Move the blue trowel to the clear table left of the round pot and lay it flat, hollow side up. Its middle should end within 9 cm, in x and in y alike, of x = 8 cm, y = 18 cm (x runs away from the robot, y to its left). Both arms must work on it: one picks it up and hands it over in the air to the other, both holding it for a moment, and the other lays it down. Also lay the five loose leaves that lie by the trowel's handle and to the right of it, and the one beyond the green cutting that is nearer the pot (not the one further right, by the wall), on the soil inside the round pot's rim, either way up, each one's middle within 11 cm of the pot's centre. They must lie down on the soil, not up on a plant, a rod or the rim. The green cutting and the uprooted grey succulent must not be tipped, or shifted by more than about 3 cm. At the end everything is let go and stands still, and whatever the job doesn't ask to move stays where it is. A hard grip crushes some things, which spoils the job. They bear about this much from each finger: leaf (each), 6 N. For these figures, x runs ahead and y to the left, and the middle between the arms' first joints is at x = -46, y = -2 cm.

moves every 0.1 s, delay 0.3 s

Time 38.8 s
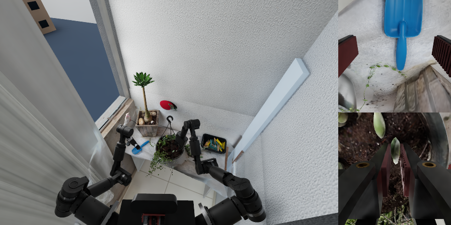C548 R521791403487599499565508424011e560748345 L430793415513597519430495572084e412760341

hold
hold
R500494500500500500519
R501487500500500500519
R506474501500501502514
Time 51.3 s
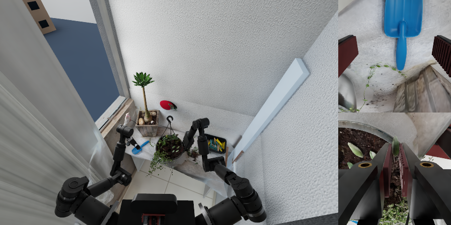C548 R530780396482598500524504403008e573749350 L430793415513597519430495572084e412759341

R477520512505485502500
R483522508503491501500
R490518504502495501500
R495513501
R498507500
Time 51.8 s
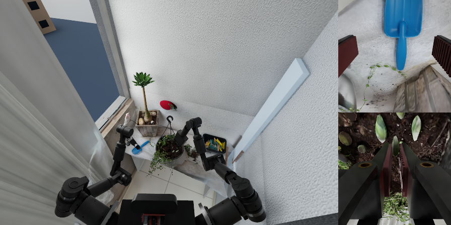C548 R514786405474597504560519422008e573748351 L430793415513597519430495572084e412759341

R499502499
hold
hold
hold
R503496500500499500521
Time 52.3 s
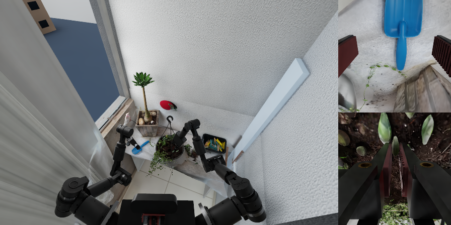C548 R512790406474596504562520424008e573749350 L430793415513597519430495572084e412759341

R505491499500500500521
R512484498499501499515
R519479497499502499500
R532480495498505498500
R542484493497506496500
R547495490497507496500
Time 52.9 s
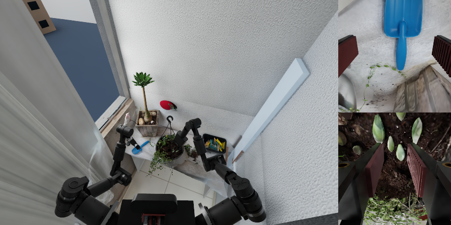C548 R516786404475597503562518424028e575749351 L430793415513597519430495572084e412759341

R548503487496508496500
R545512486496507495500
R540516486497507495500
R528514489498505497500
R517511492499503498500
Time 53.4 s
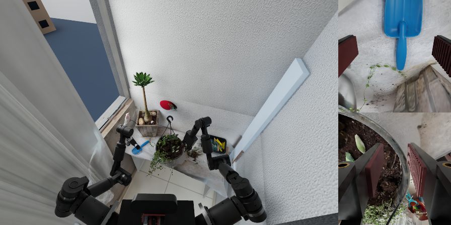C548 R537782399482598500554510416028e583750353 L430793415513597519430495572084e412759341

R508505496
R502501499
hold
hold
R509514494499502499500e502509491
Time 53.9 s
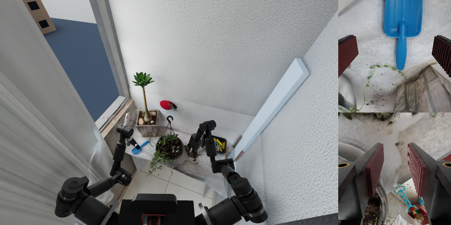C548 R548788394486599498548505413028e589756348 L430793415513597519430495572084e412759341

R530542481497507496500e508528469
R548561468495511493500e511540452
R542550469495510493500e509531457
R519522483497505497500e504514480
R504505496
hold
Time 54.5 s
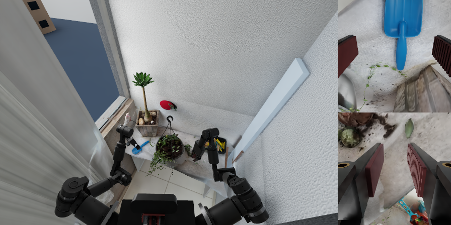C548 R561804386493600494539498408028e592765338 L430793415513597519430495572084e412759341

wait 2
R502506502
R505512503501500499500
R505517502
R503519501
R502515500
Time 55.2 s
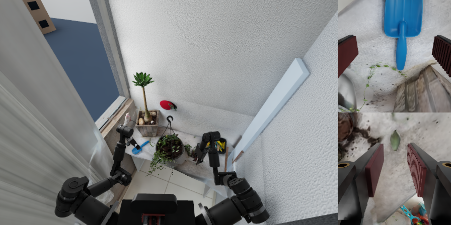C548 R565809384494600494536497407028e593768333 L430793415513597519430495572084e412759341

R501510499e508502497
R500504499e507500499
hold
hold
hold
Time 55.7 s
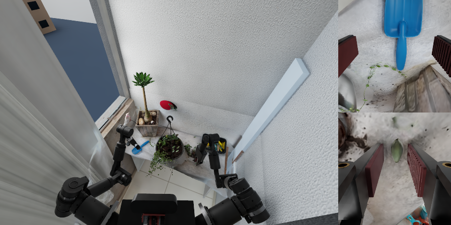C548 R566816385494600494536497407028e595770329 L430793415513597519430495572084e412759341

R500500500500499500486
R500500500500499500486
R500500500500500500490
hold
hold
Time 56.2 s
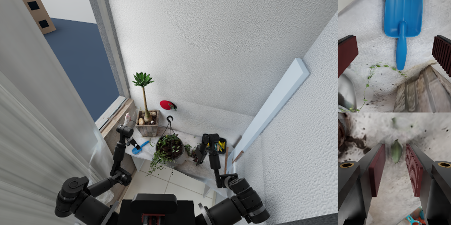C548 R566816385494600494537497407019e596770329 L430793415513597519430495572084e412759341

hold
R500494501
R499489502
R493479506500499501500
R487470509500498501500
R478463514500496501500
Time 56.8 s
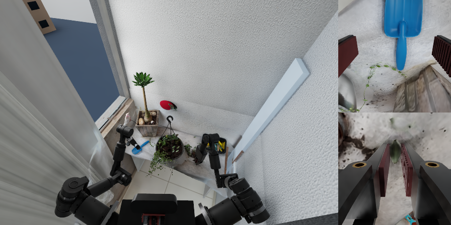C548 R566815384495600494537496407013e595769331 L430793415513597519430495572084e412759341

R470460518501494501500
R466459521501493502500
R464460522501493502500e481467533
R462462522502492502500e481466529
R462464522503491503500
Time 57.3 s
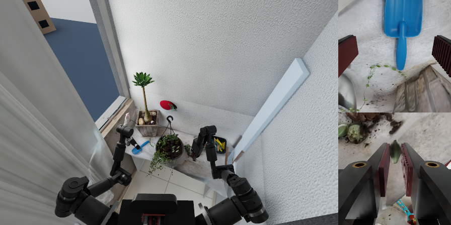C548 R555798391493600493543497410013e588760343 L430793415513597519430495572084e412759341

R459468523503490503500
R457472523504489503500
R463496518504491503500
R470518513504493502500
R482527506502496501500
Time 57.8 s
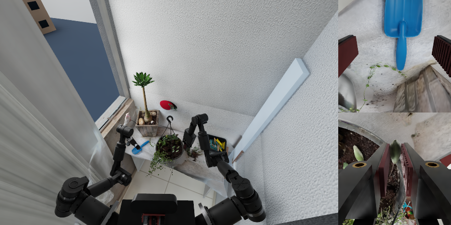C548 R536780403489599496557503418013e578744356 L430793415513597519430495572084e412759341

R491527502
R496521500
R498514499
R499506499
R500502500
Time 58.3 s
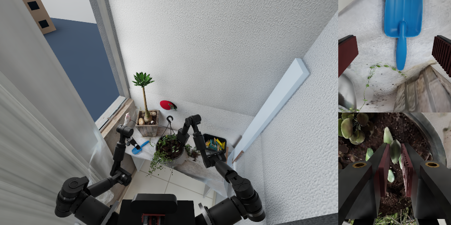C548 R524788408487599500564509423013e573744355 L430793415513597519430495572084e412759341

hold
hold
hold
R500495500500500500516
R501490500500500500516
R503482500499500500512
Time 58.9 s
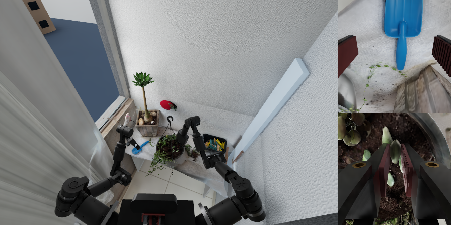C548 R524791408487599500564508424013e573745354 L430793415513597519430495572084e412759341

R503474500498500500500
R522476499497500500500
R541480497497499500500
R549483497498500499500
R550483497498501498500
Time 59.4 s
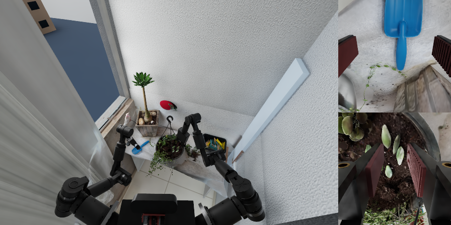C548 R526783407487599497564506424028e574741357 L430793415513597519430495572084e412759341

R543486497
R535489498
R524495498
R515499499
R507500499e510498502
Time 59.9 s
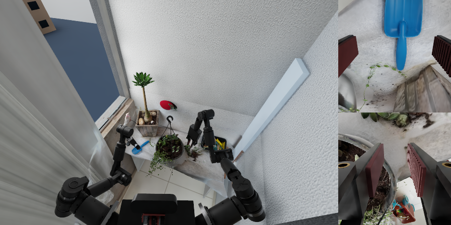C548 R549775405489599493565502424028e586739361 L430793415513597519430495572084e412759341

Re506497502
hold
hold
hold
hold
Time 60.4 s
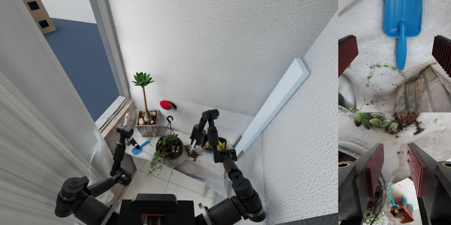C548 R554774404489599493565502424028e591740361 L430793415513597519430495572084e412759341

hold
hold
hold
hold
hold
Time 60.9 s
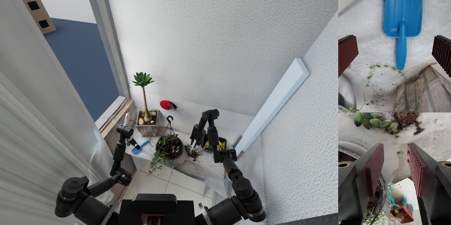C548 R554774404489599493565502424028e591740361 L430793415513597519430495572084e412759341

hold
hold
hold
hold
hold
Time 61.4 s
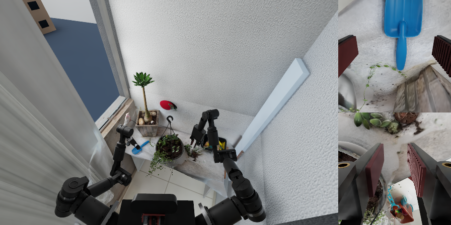C548 R554774404489599493565502424028e591740361 L430793415513597519430495572084e412759341

done
